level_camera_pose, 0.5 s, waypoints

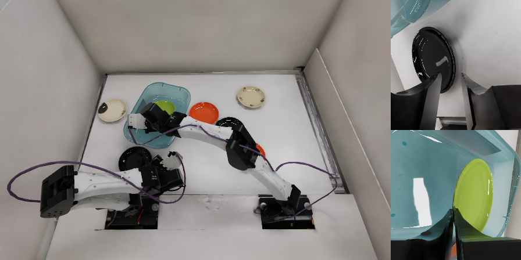R -184 796 520, -52 67 52, 0 -61 79, 4. L -194 847 314, -15 65 74, 68 62 -40, 28. Camera 906, -1 86 51, 100 1 0
R454699380448567552500439579004 L452712328485565574568562460028

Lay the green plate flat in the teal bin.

R454701383448563558505434575000
